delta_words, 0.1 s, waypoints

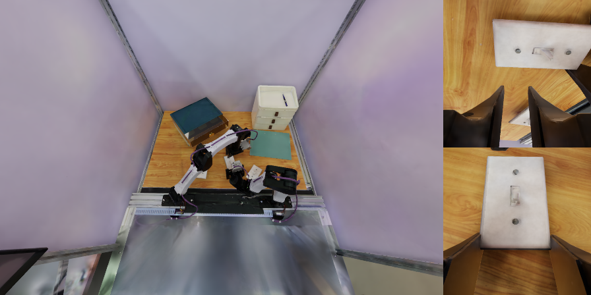R 72 930 369, -25 33 91, 96 -1 27, 69. L 46 873 449, -4 100 -3, 33 -2 -95, 23. Camera 954, 0 86 50, 100 0 0

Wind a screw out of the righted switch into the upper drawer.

R right 0 tipaway 0 close 13 L right 3 down 14 away 4 tipaway 1 tipright 1 close 1
